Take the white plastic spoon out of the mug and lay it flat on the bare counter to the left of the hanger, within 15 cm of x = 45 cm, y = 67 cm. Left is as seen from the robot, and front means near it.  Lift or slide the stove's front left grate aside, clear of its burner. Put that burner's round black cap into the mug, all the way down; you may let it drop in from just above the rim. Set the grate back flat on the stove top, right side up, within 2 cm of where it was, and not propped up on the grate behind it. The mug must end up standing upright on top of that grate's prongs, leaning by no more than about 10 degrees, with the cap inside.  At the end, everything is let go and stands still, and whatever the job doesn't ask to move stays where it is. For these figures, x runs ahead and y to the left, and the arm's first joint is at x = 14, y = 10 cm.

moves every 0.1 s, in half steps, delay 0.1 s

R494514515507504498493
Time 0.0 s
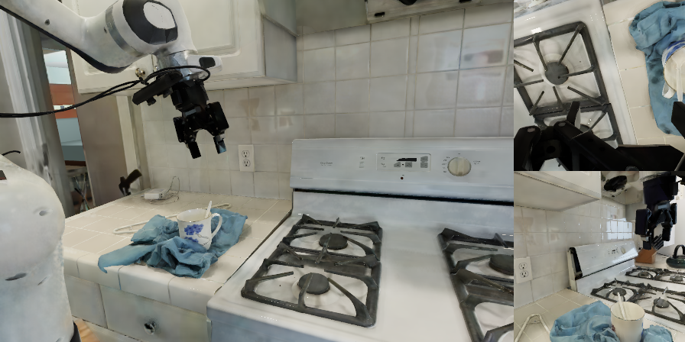C513 R472530412523597496427520565084e396450313

R486530529511506497493
R478546544518510496487
R470560552522512495493
R467564553524514496486
R467564553524514496492
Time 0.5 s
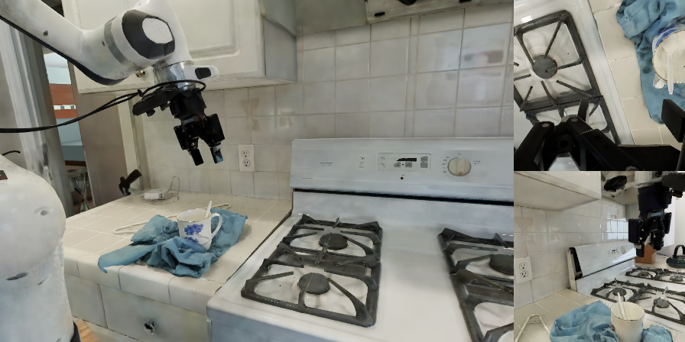C513 R470536419526597503430517569068e396450314

R468562551524516496486
R470560552524516496492
R476544535519512497494
R479540532517510498485
R484536529515510498485
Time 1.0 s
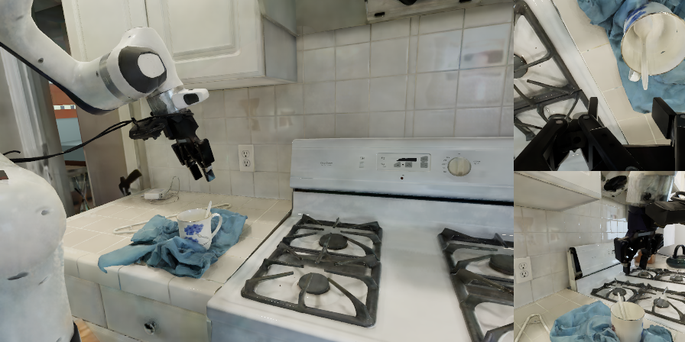C513 R465546429530594514436509576050e397449317

R484534529515510498488
R488528522513508499500
R493524517511508499500
R496520514509508498500
R499518512509508498500
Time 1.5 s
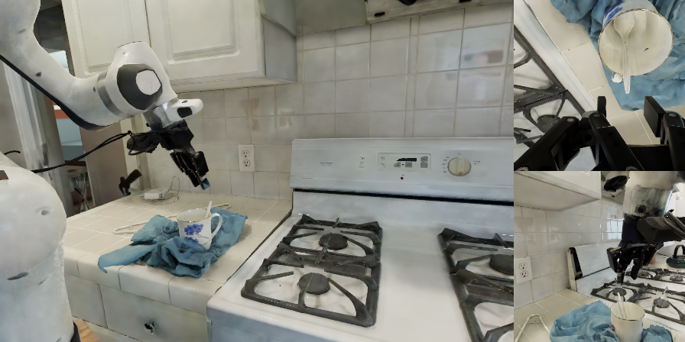C513 R462551434531593520438503579038e397448320

R499518510507508498500
R502518509507506498500
R502518509507506498500
R502516507507506498500
R505512503504506499500
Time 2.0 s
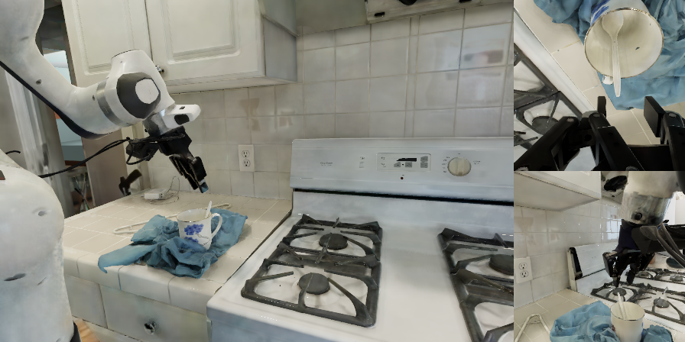C513 R460554436532592523440501580038e398448322

R506506500
R509502498
R507502498
R507502498
R507502498
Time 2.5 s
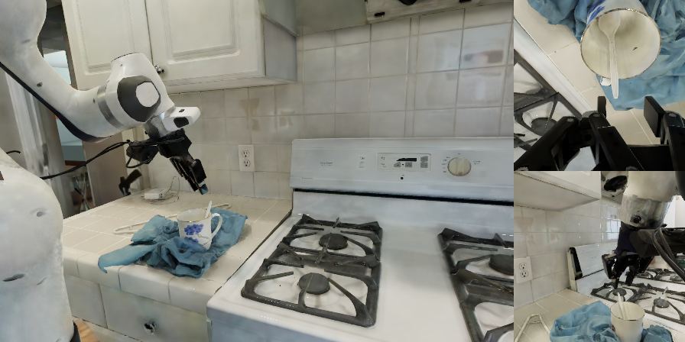C513 R460555437532592524441500581038e398448323

R505502497
hold
hold
hold
hold
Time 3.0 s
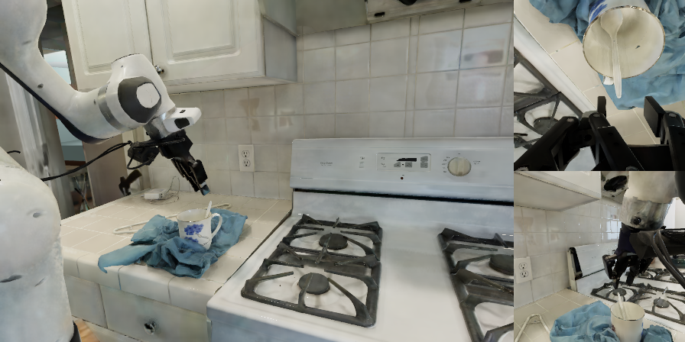C513 R461555436533592524442500581038e397448324

hold
R505514503501496498500
R511530507501494498500
R516542510498492499500
R518548511498490499500
R517544513498490501500
R513532512498492501500
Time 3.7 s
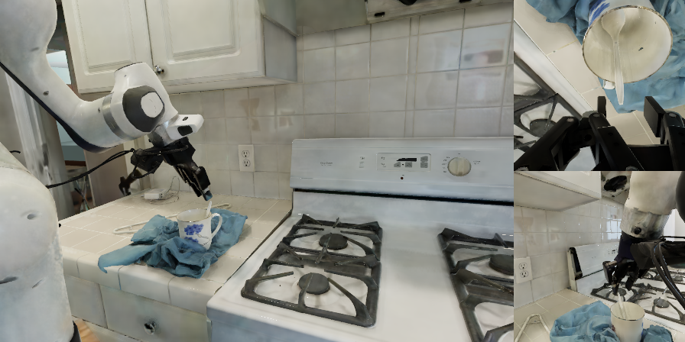C513 R463560437532591526440499580038e400447327

R512526509496492499500
R512520509496492499500
R511518511497492497500
R511518511498492499500
R511520511498492499500
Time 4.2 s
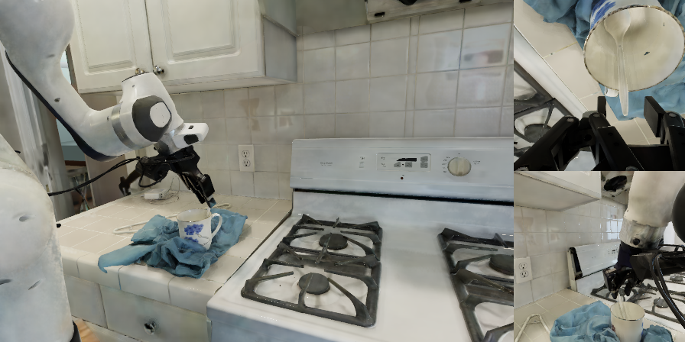C513 R464565438532591526438499579038e403446332

R510518511498492499500
R508514508498492499500
R506508508498494499500
R504504507498494499462
R504500507497494497462
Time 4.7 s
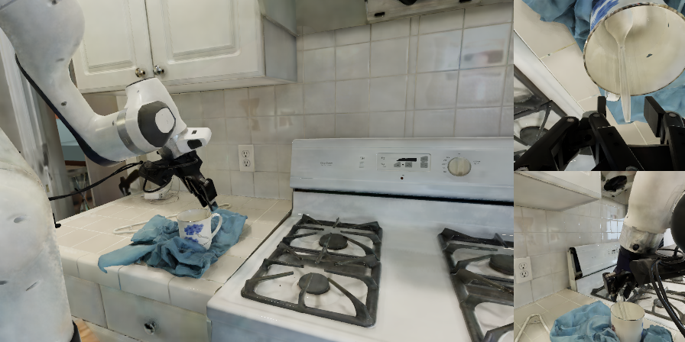C513 R465567439531591526437498578037e405445334

R505500505497494497465
R505498505497496497475
R505498505498496499485
R504498507498498499492
R503500505500498500492
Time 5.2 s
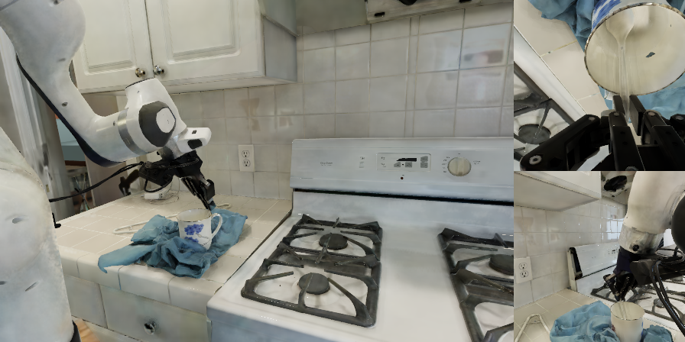C513 R465567439531591526436500577009e406445335

R501500502498500499492
hold
hold
hold
hold
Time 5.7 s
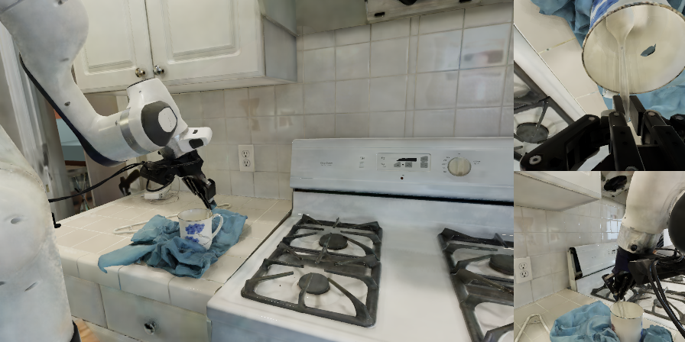C513 R466567440531591526435500576009e406445336

hold
hold
hold
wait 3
R501470498499500502492
R501442498
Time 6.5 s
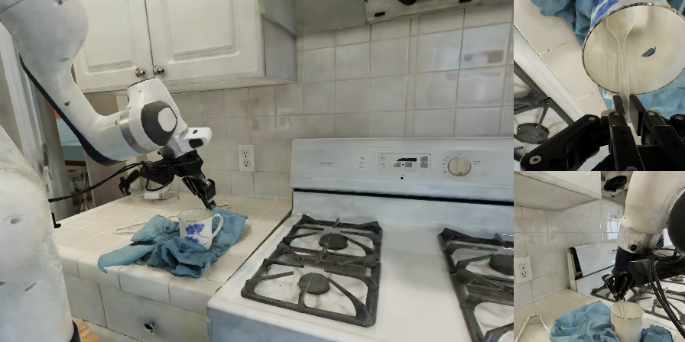C513 R466567439531592525436501576009e405446334

R498396499499500504492
R494360498498498506492
R485346500498496508492
R477348502498494508492
R450398509497494512492
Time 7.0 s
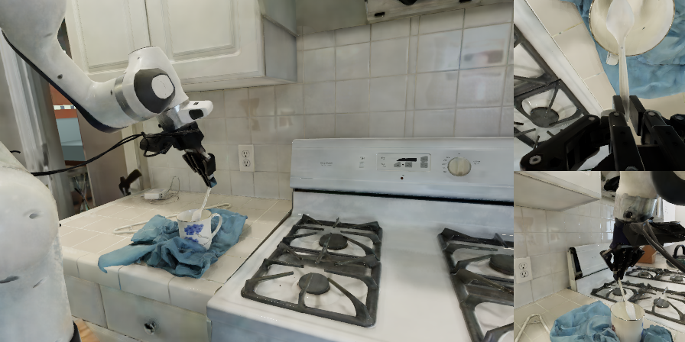C513 R467548440531593522438502578009e401446327

R426448520496494515492
R410498528493494519492
R404526532493496519492
R403538538490498520492
R402544542492500521492
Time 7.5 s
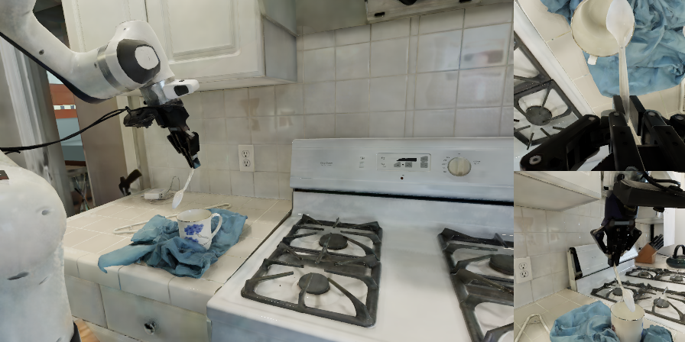C513 R454540442526595517436503577009e399447323

R401542544492500521492
R401542546492500521492
R401542544492502521492
R401540544492502523492
R399540544490502522492
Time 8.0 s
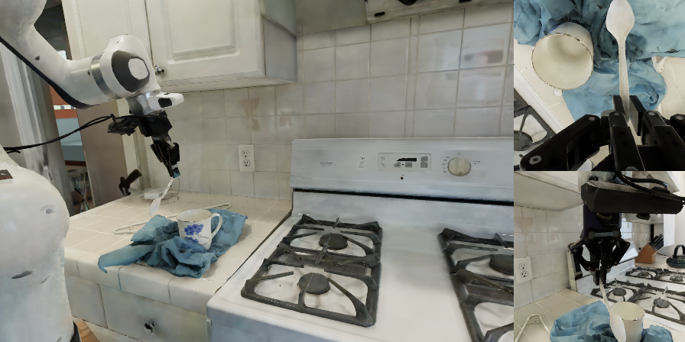C513 R438547448519597512437503577009e403446329

R399540544490502522492
R399540545490502522492
R399542545492504523492
R399542545492506523492
R401544546490506522492
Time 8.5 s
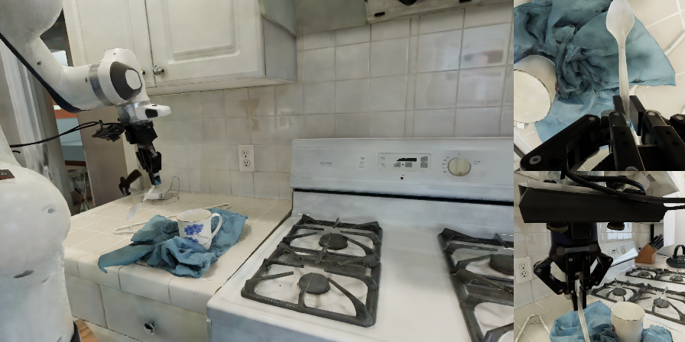C513 R423553455511599507438501578009e409445339

R401544546489508524492
R404544549489510524492
R406544549489512524492
R408546550487514524492
R407548552487516524492
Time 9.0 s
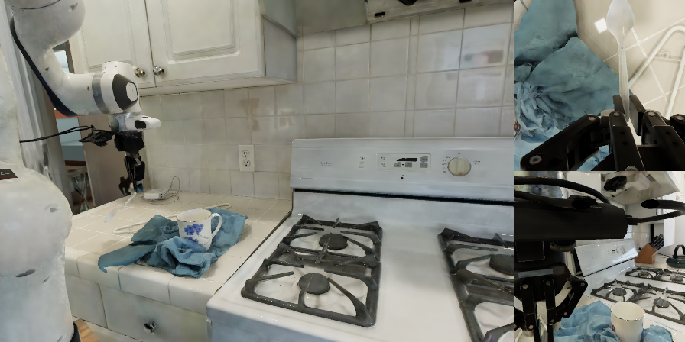C513 R408559461500600502442499581009e416446350

R407550552487516524492
R407550554487518524492
R409552554487520526492
R409552554487522526492
R410554557487524526492
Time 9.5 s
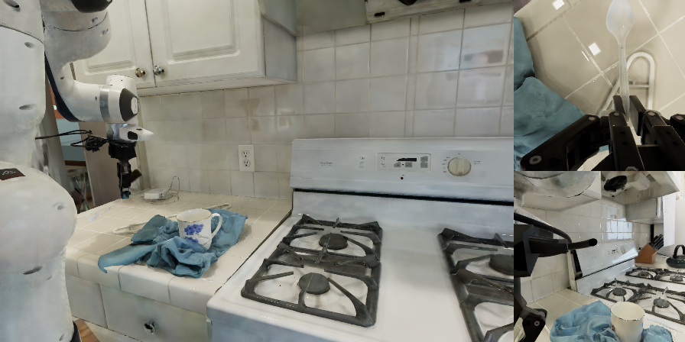C513 R394566469488599497452497587009e425451364

R410556557487526526492
R412558559489526526492
R412560559489526526492
R414560560489528526492
R432548546492522521492
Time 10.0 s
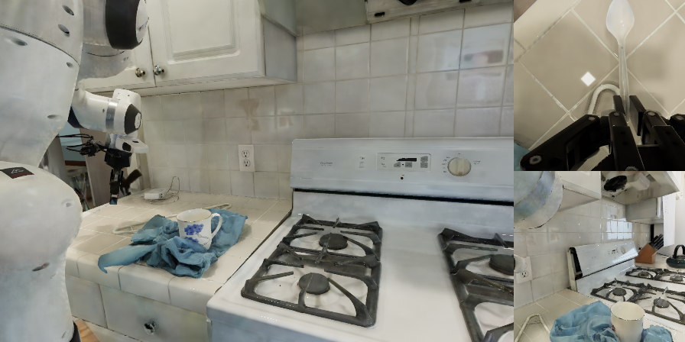C513 R380572477474596493465497594009e431459378

R435546543492520521492
R440542540493520519492
R442540538493520517492
R451536530496516514492
R456536525497514512492
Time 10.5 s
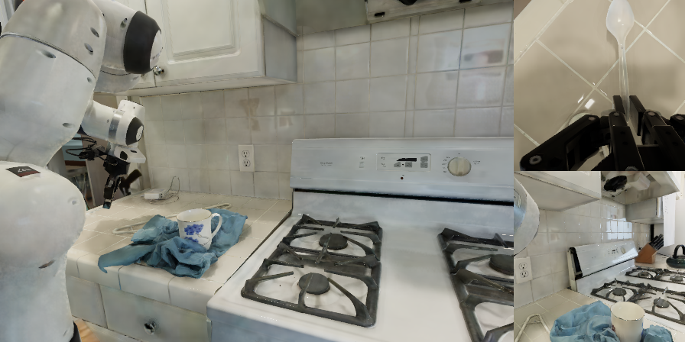C513 R371577484464593492476499597009e433466386

R459534522497512512492
R464532519495512509492
R466530518495512509492
R468530518496510507492
R469530516498510508492
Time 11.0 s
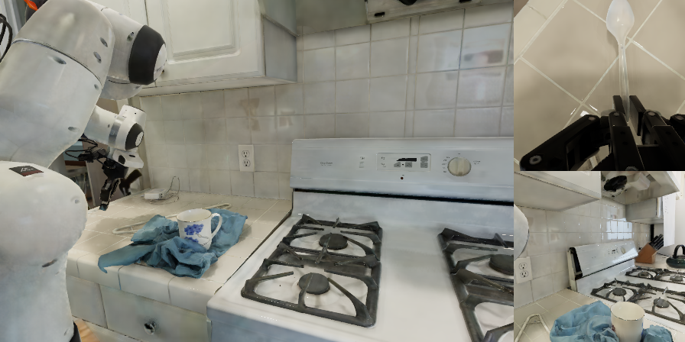C513 R366579487458591492481500598009e433470390

R469532516498510508492
R472530513498510506492
R477528508498508506492
R482526506499506504492
R484524504499506502492
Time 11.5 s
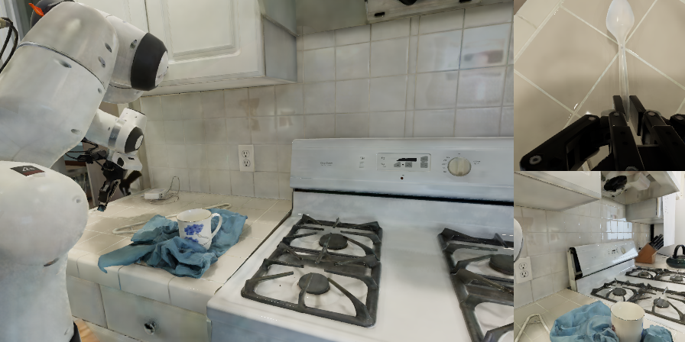C513 R364580488456589493483500599009e433472392

R486522505
R486522505
R487520501
R492514500
R496508499
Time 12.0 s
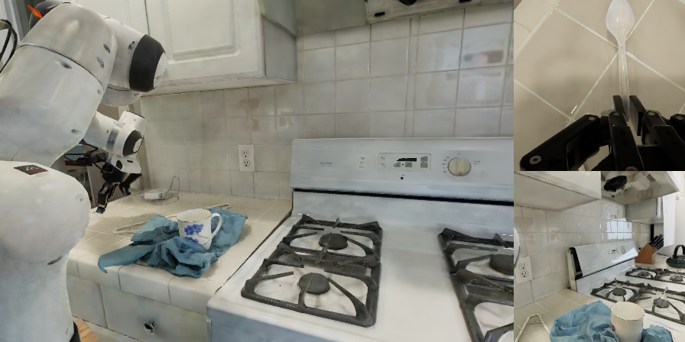C513 R362583489455589494485500599009e432473393

hold
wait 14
R501512498
R501524498
R501534498
R501534498
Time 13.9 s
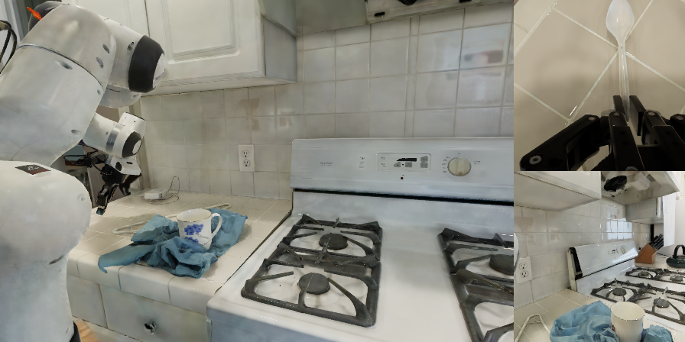C513 R362584489455589494486500599009e431473393

R500538500
R500538500
R499538502
R499538502
R499540502
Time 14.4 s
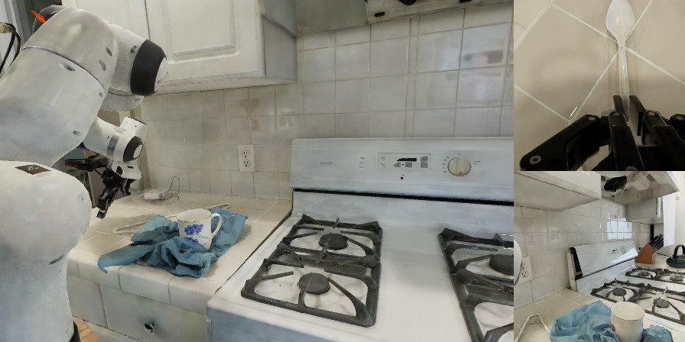C513 R362587489455589493487501599009e432474394

R499538502
R498534501
R498528501
R498524501502496499521
R499520502502496499521
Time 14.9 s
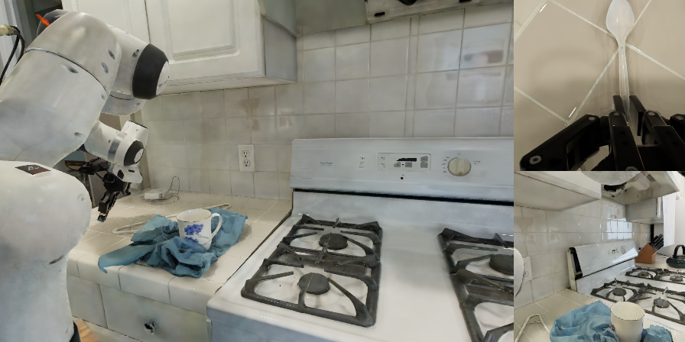C513 R362590489454588493487501599009e432476395

R499520502503496497521
R499518502503496497512
R498514501
R498508501
hold
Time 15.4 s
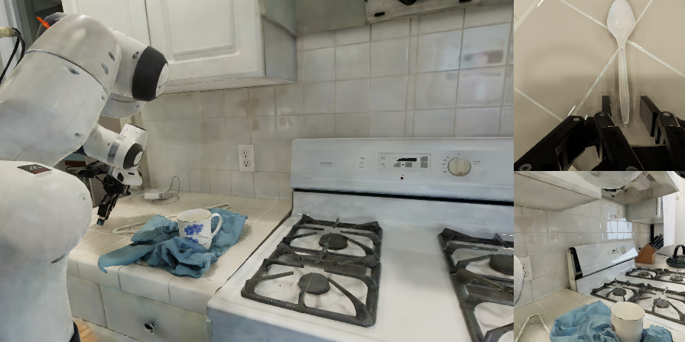C513 R362592488455589494486500599030e431477396

R503498503
R503496503
R501496502
R501496502
R501496502
R501496502
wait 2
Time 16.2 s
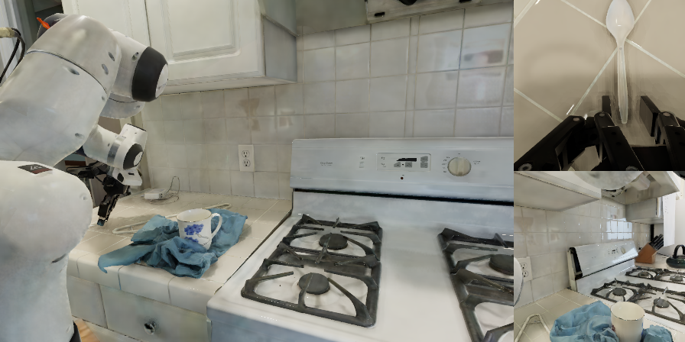C513 R362592489455589494486499599030e431477396

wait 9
R505470495
R510442494
R527418484501496496500
R541404472502492494500
R557412457503486488500
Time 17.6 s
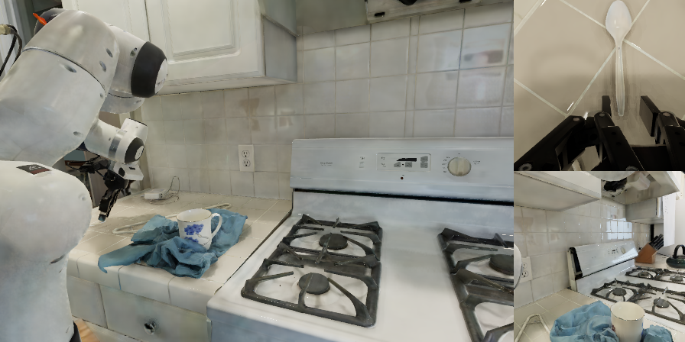C513 R364587489456590493484500599030e431474394

R567430443504484485500
R574450431507482483494
R578464424507480481494
R581470422508478479494
R583470423508478479500
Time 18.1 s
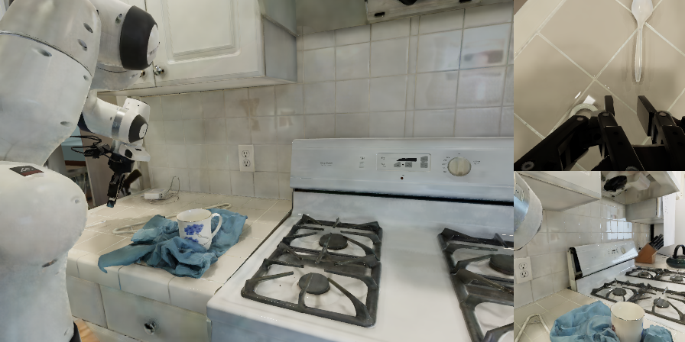C513 R378575482466594492473499596024e431463383

R583468423508478477500
R580468424508478479500
R580468424510478480500
R580470424510478480500
R583472423509478482495
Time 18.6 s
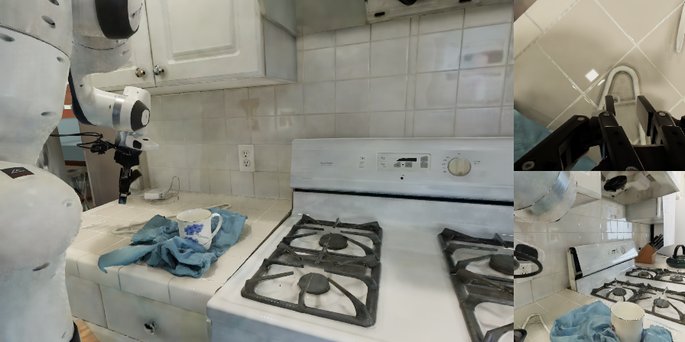C513 R391570473477597491461499592024e429455372

R581474420509478482495
R581476420509478484494
R577478421508478486500
R575478421507480488500
R575478421507480489500
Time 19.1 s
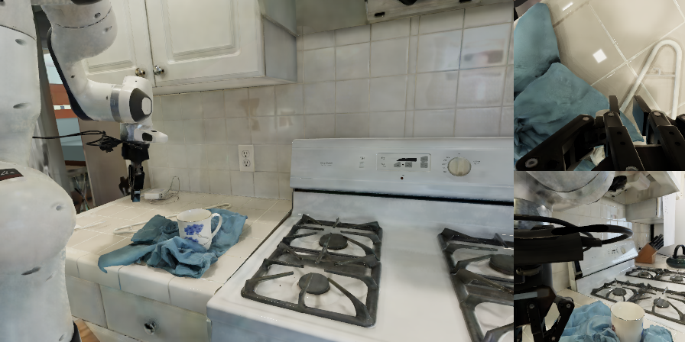C513 R406566462488599493449500586017e424449359

R575480421508482492500
R577482421508482494500
R577484421508482494488
R577486421508480494488
R575486421507480496491
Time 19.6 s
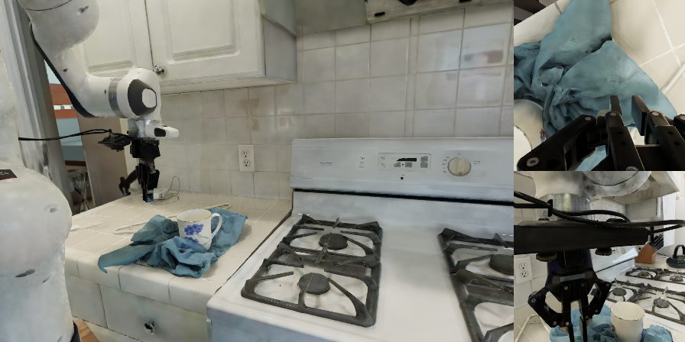C513 R420563450493600494439501579009e416446347

R573488422507480496500
R572488424507482498500
R570488423507482498500
R570488423509482498496
R570488425509480498514
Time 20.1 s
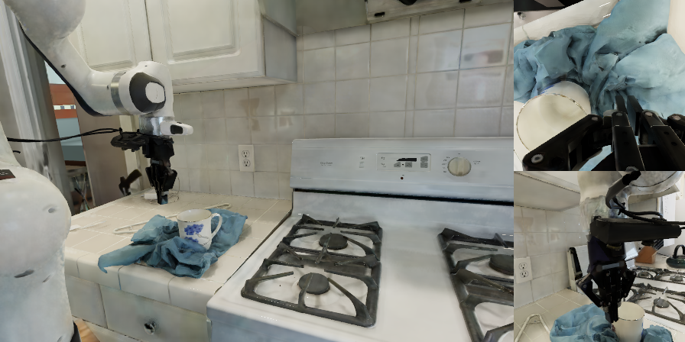C513 R436562437496600495429501570004e410445335

R572490426509482498500
R573492428507482498500
R574496433507482498492
R575500435507482496486
R581504439507484496489
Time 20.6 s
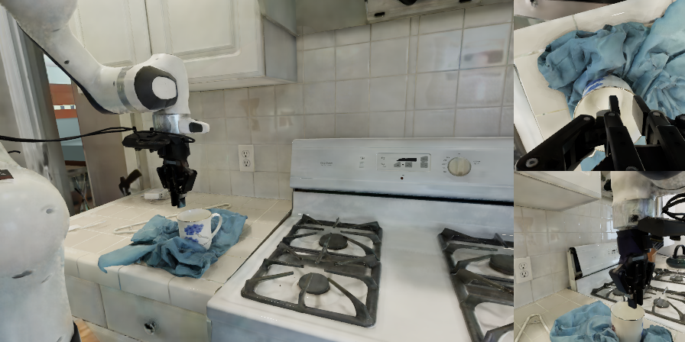C513 R448561426497600496422500563011e407445328

R584506440506484493500
R591510446506484493500
R593514452506484493500
R594520457508486494500
R595524461508486494496
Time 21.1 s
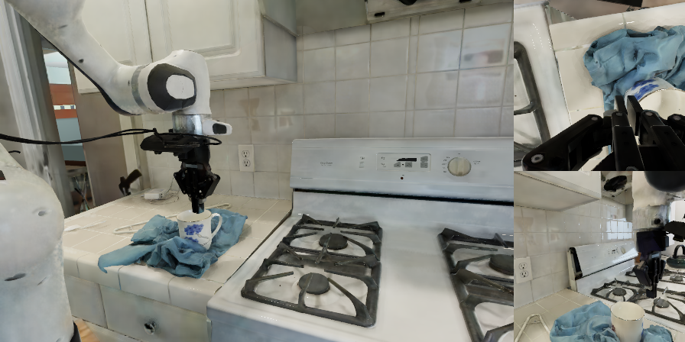C513 R465562415498600497417499556005e407445326

R596528466506488493514
R595534471503488495500
R595538476503490497500
R598540481503490497492
R602540484503492497486
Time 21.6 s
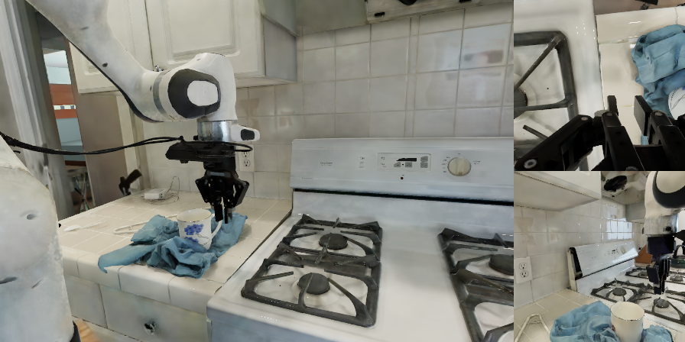C513 R479566408499600498414500551017e411445328

R605538487503492497489
R606538489503492497500
R606540489503492497500
R606540489503492497500
R606540489503492497500
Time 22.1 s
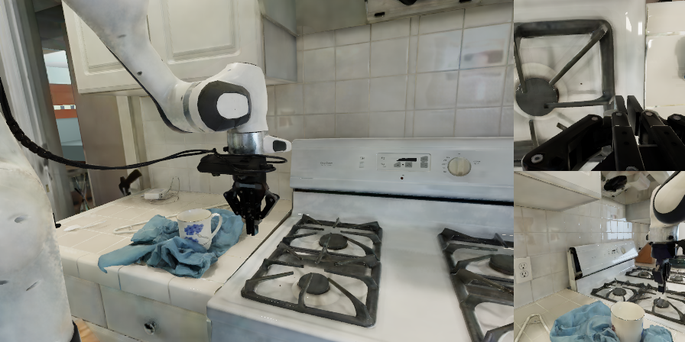C513 R496572402499600499412500548005e422444335

R606540489501490496496
R606540489501490496514
R582532497501492496500
R575530497503494497500
R568526500503494497492
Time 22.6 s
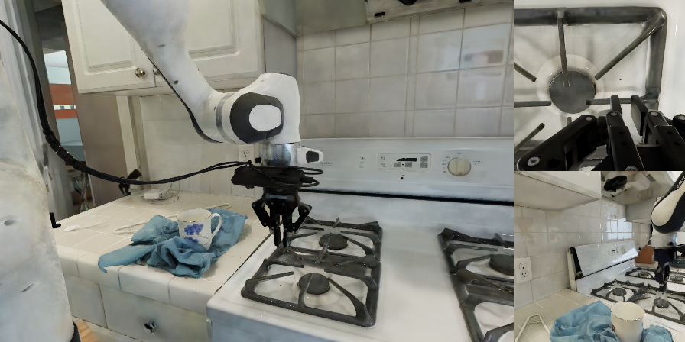C513 R510577398499600499411500546016e432446341

R567524497503494497486
R558520499503494497489
R551518501503494495500
R547518504503494495500
R540516505503496495500
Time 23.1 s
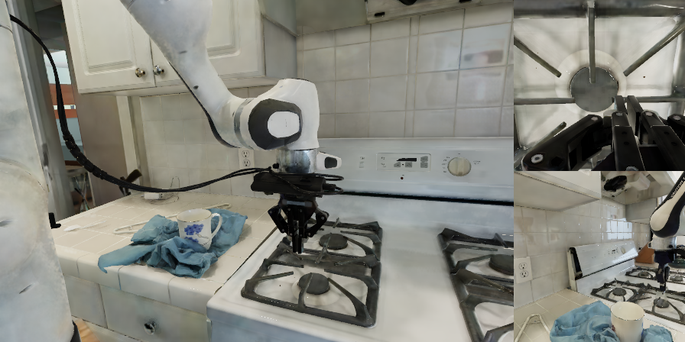C513 R518581396499600499410499544005e438447344

R539514502503496497500
R537514502503496497496
R537514502503496497514
R536514503503496495500
R532512504503496495500
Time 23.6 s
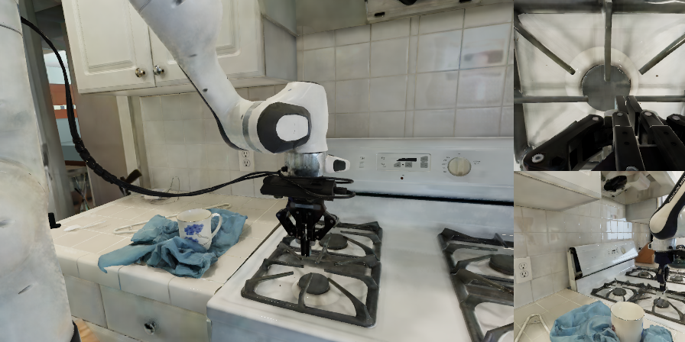C513 R522582395499600498410499543013e441448345

R526510505503496495492
R521508506503498497486
R519506507503498497489
R517506507
R515506506
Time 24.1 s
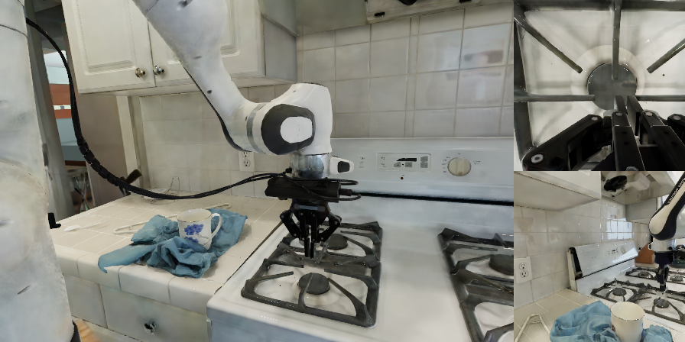C513 R524583395499600499410500543005e443449346

R513506506
R509506505
R505502505
R501500504
R499498504
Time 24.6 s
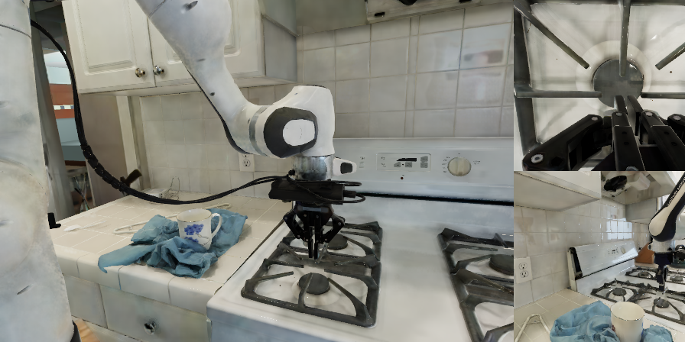C513 R526583396500600499409500542005e444449346

R497498503
R495498503
R495498503
R496498501
R496498501
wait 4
R499518498
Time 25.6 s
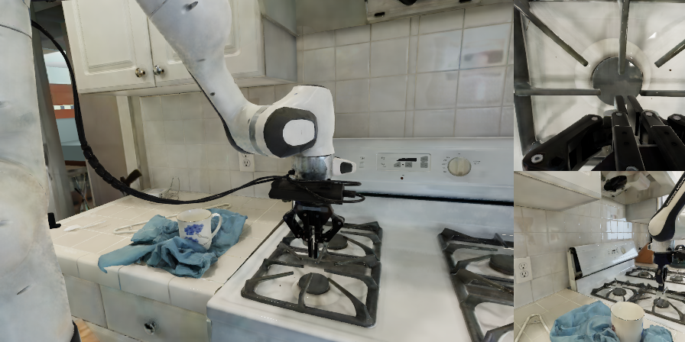C513 R526583396500600500409500542005e444449347

R499536498
R499552498
R496558499
R498556499
R498542499
R500534500
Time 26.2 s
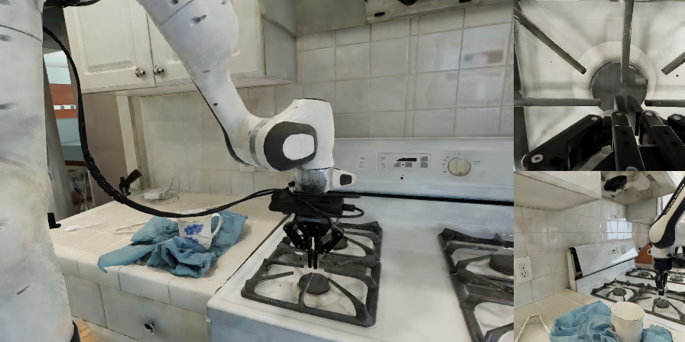C513 R525590396500600500409500542005e447451349

R500528500
R500526500
R500528500
R498528499
R498530499
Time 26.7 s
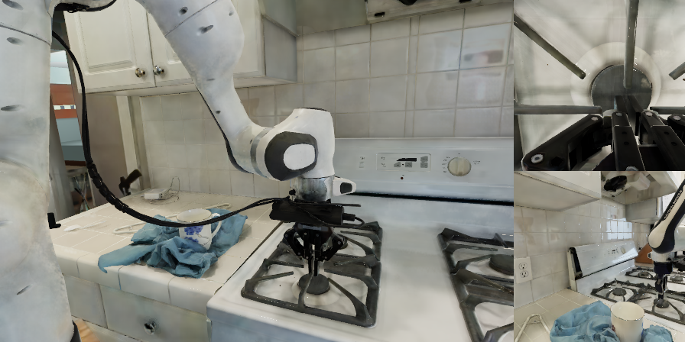C513 R526594396500600500409500542005e450452350

R498524499
R498518499
R498512499
R498508499
R498506499
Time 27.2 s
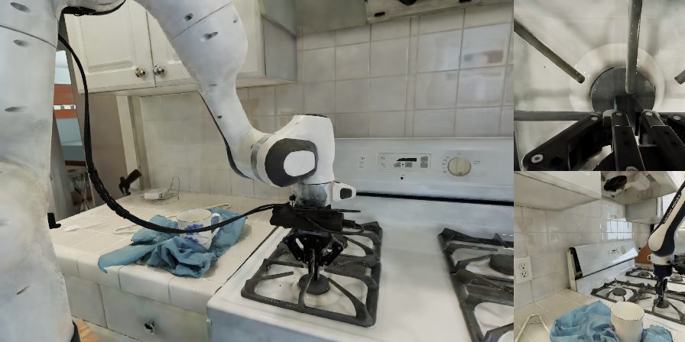C513 R526597396500600500409500542005e451453351

R498504499
hold
hold
hold
hold
R500500500498500499540
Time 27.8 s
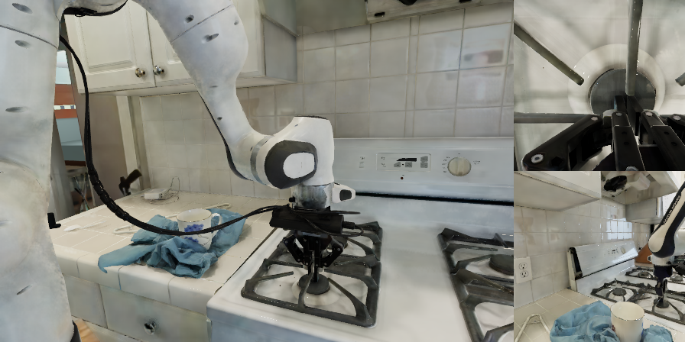C513 R525598396500600500409500542005e452453351

R500500500498500499540
R500500500498500499540
R500500500498500499540
R500500500498500499540
R500500500498500499540
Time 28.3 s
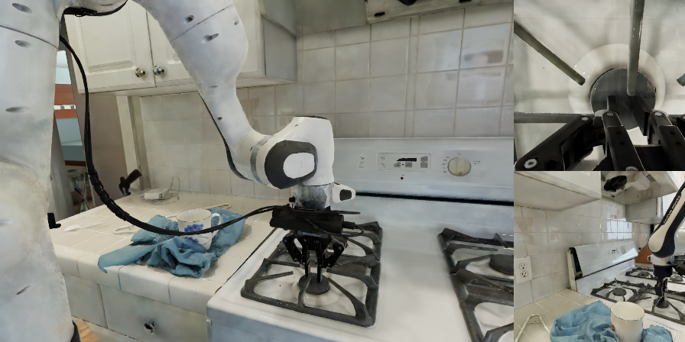C513 R525597396500600500409500542018e452453351

R500500500498500499540
R500500500498500499540
R500500500498500499540
R500500500498500499540
R500500500498500499540
R500500500498500499540
R500500500498500499540
R500500500498500499540
R500500500498500499540
R500474500499500498540
R500448500497500495540
R502418499498500493540
R505390497496500491540
R528380489497502489540
R549378480497504487540
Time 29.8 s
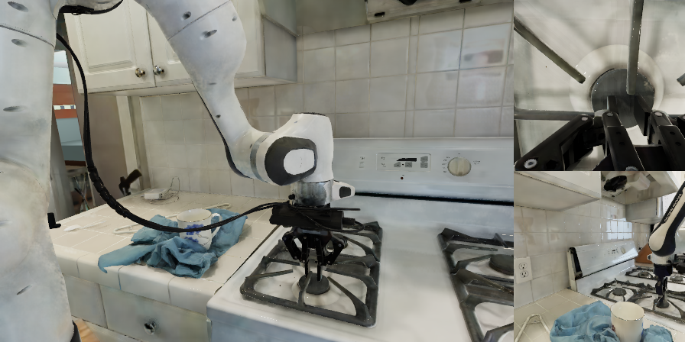C513 R526594396501600499409502540019e450453350

R572398470497504487540
R589418460497504487540
R601434455497504489540
R606444454496502491540
R611452457496500491540
